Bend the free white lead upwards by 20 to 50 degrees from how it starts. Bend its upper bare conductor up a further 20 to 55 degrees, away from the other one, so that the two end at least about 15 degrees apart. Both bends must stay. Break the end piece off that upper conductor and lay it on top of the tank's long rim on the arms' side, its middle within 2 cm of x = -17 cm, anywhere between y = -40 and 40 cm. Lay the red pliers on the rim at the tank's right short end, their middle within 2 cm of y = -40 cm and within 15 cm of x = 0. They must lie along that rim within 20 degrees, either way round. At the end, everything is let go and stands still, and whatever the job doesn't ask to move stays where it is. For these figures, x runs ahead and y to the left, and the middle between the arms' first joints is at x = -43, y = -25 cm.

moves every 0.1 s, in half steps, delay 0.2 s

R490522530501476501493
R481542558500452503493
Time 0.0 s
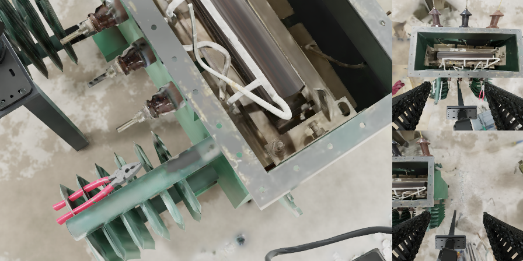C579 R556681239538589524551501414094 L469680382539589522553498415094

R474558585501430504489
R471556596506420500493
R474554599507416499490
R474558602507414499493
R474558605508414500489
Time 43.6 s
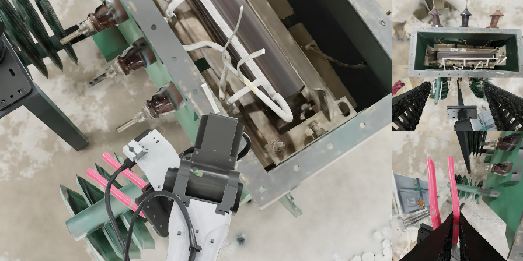C579 R486736273457590510575529560011 L469680382539589522553498415094

R565444506511568506490
R569448510511568503490
R583458522511566503490
R597464530514566500490
R613468543516568496490
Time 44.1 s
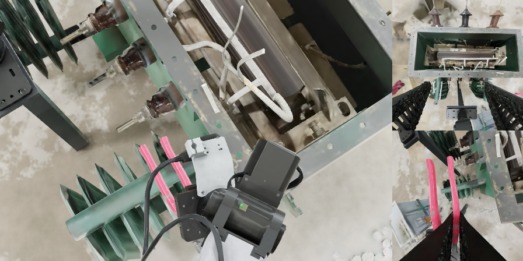C579 R501731272464590527593532518011 L469680382539589522553498415094

R624470557517568492490
R636470566518568487490
R644466568521568485490
R648464567521570482490
R651462567520570480490
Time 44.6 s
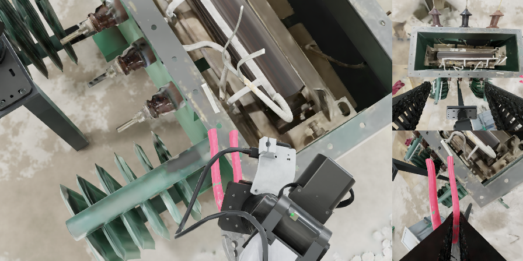C579 R518734274473590534592534481011 L469680382539589522553498415094

R648464567518570479490
R647464566518570476490
R637468567516572473490
R630470568514572469490
R627472571511574466490
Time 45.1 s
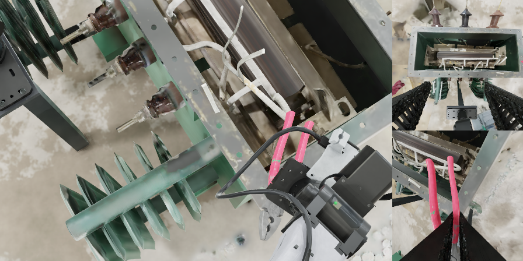C579 R539739281492592538576530442011 L469680382539589522553498415094

R626470573511574463490
R626468575511574460490
R628464575513574459490
R620462570516556462490
R609460564520538466490
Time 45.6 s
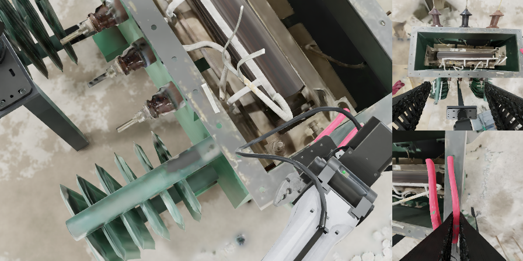C579 R553747288513596527549517415011 L469680382539589522553498415094

R592456555523522469490
R579454551523514472490
R572452547523510472490
R566452544521510473490
R561450541520508475490
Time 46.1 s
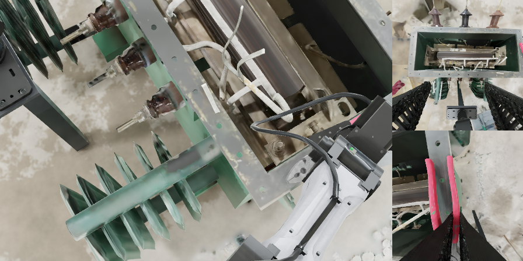C579 R560751292520595524540515409011 L469680382539589522553498415094

R558448538518508476490
R556446537518508476490
R556446537518508476490
R555446536518508476490
R555446536518508476490
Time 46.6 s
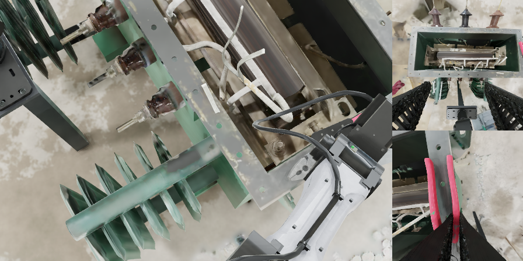C579 R561752293521595524539515409011 L469680382539589522553498415094

R551448534518506479490
R542454528516504482490
R530464518513504487490
R517476509509502492490
R507482504506500494490
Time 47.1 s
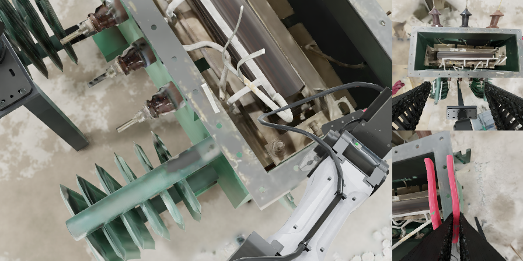C579 R566748296528592529538517409011 L469680382539589522553498415094

R503484503
R499486501
R497488500
R497490500
R496494499
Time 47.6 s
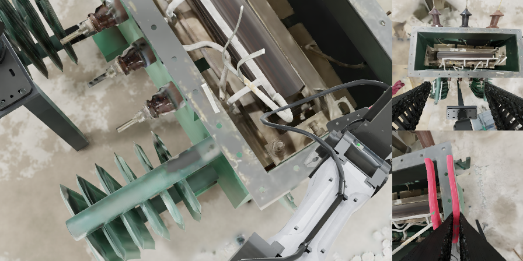C579 R568746297531590531538518409011 L469680382539589522553498415094

R494502497
R496506496
R494508494
R494508497
R494506497
R497504500
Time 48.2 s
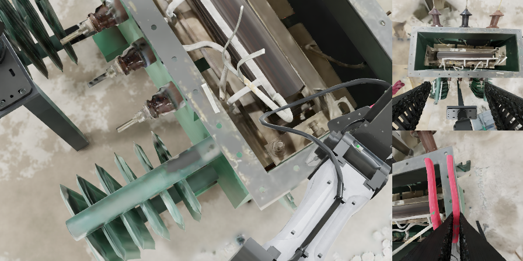C579 R568745297532590532538519409011 L469680382539589522553498415094

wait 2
R496514501493498493490
R492526503489496486490
R492534503485496479490
R490536507483494477490
R499528510486496480490
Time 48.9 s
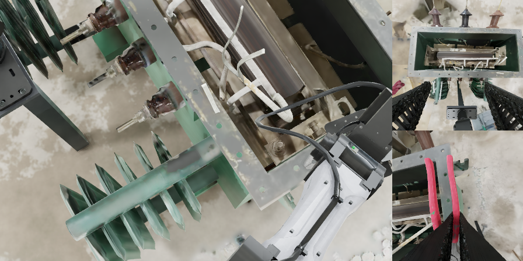C579 R567748296535589528538514409011 L469680382539589522553498415094

R507526507490498484490
R510530501492500489490
R506538497492498494490
R501544496490498499490
R499546499490498499490
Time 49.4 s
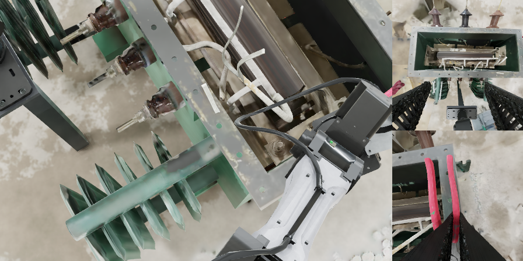C579 R567749298542586527540509409011 L469680382539589522553498415094

R499548499492498500490
R497550497490498501490
R496546496490498501490
R497542497490498501490
R497538497490498501490
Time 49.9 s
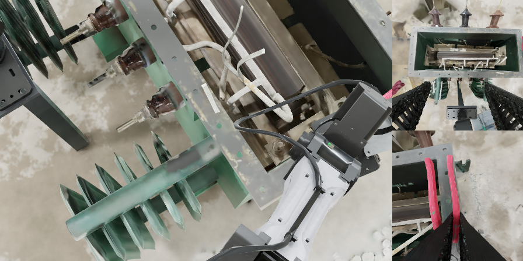C579 R567750298543586527540509409011 L469680382539589522553498415094

R497538497490498501490
R497538497490498501490
R497538497490498501490
R496532496490498501490
R496518499494498500490
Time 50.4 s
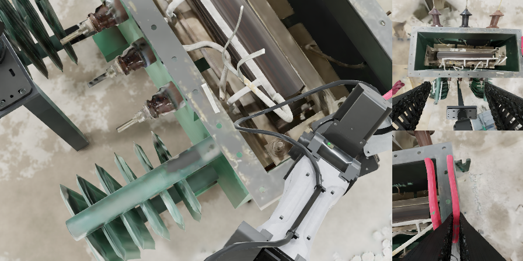C579 R567752298543586527540508409011 L469680382539589522553498415094

R499508499
R497508497
R497508497
R497508497
R497508497
R497508497
R497508497
R497508497
R497506497
R497506497
R497506497
R497506497
R499502499
R500498500
R500498500499500501514
R500498500499500501514
R500498500499500501512
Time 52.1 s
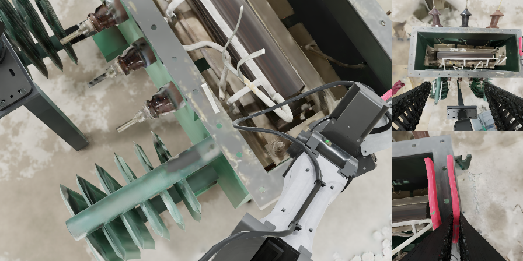C579 R567754298544587525541505409012 L469680382539589522553498415094

R497496497
R497496497
R497496497
R492486494
R486474491500500503500
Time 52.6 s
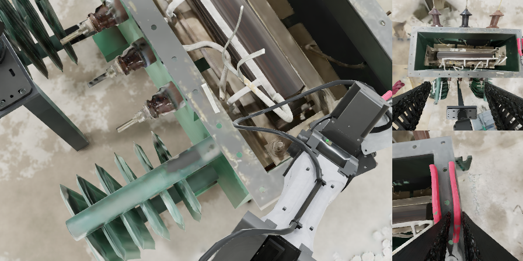C579 R567754298544586525541505409023 L469680382539589522553498415094

R479444487
R469414483
R462378481
R465352484507502496500
R470358484507504496500
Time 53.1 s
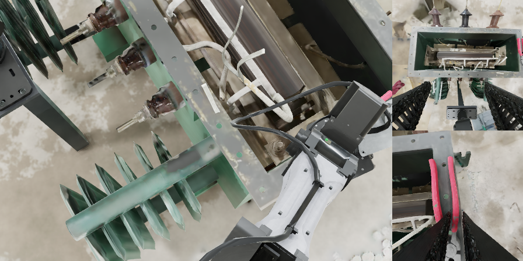C579 R564749296541588523542503410023 L469680382539589522553498415094

R472376480504506499500
R479422476500506500500
R483454477500506500500
R489472480500506500500
R493472487504506499500
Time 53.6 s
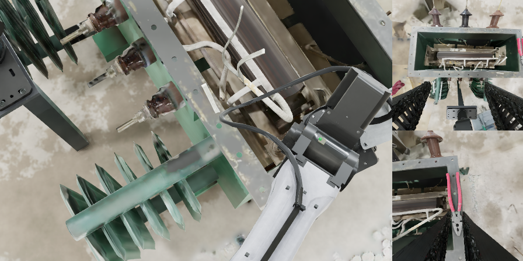C579 R560731296542587525544504410023 L469680382539589522553498415094

R496468490506506497500
R499468493507506496500
R499470496507506496500
R500480497506504497500
R500494497
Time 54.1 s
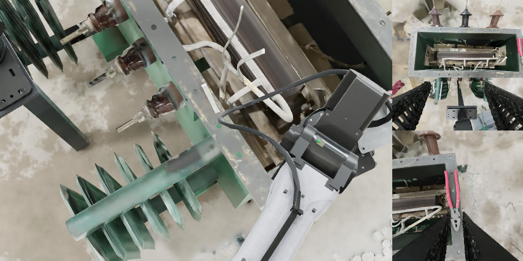C579 R559730294542587524543504410023 L469680382539589522553498415094

R500504497
R499506499
R499506499
R499506499
R499504499
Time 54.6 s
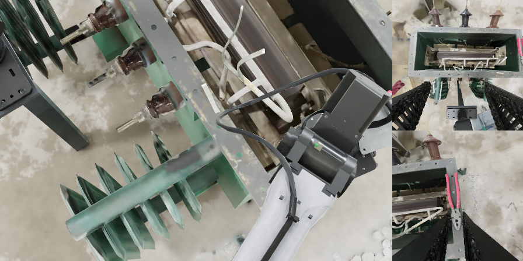C579 R559727294544586526542506409023 L469680382539589522553498415094

R499504499
R499504499
R499504499
R499504499
R499504499
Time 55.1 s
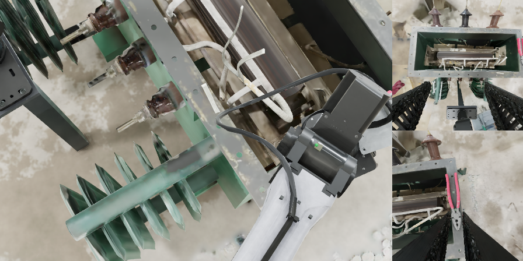C579 R559727294544586525542506409023 L469680382539589522553498415094

hold
hold
hold
hold
hold
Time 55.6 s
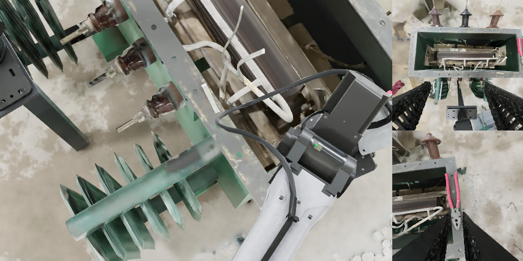C579 R559728294543587525542506409023 L469680382539589522553498415094

done
